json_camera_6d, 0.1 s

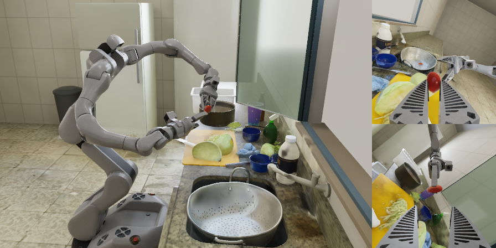R 77 -24 1685, 61 -25 75, 47 -65 -60, 79. L 117 -85 1782, -12 65 -75, -91 -38 -18, 28. Camera 920, 0 -94 -34
{"right": {"position": [0.077, -0.024, 1.685], "rotation": [-0.637, -0.720, 0.277, 0.468, -0.646, -0.602], "gripper": 0.079}, "left": {"position": [0.117, -0.085, 1.782], "rotation": [0.404, -0.661, -0.632, -0.906, -0.382, -0.180], "gripper": 0.028}}

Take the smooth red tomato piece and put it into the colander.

{"right": {"position": [0.078, -0.038, 1.703], "rotation": [-0.689, -0.671, 0.275, 0.450, -0.693, -0.564], "gripper": 0.081}, "left": {"position": [0.110, -0.073, 1.770], "rotation": [0.431, -0.665, -0.610, -0.894, -0.408, -0.187], "gripper": 0.028}}
